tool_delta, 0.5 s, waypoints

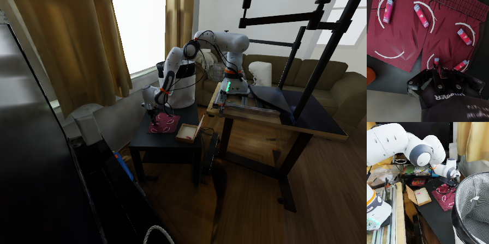R -256 724 1059, 9 100 1, 14 0 -99, 13. Camera 744, 0 55 83, 100 0 0

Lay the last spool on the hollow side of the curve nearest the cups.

R511506461500500503515
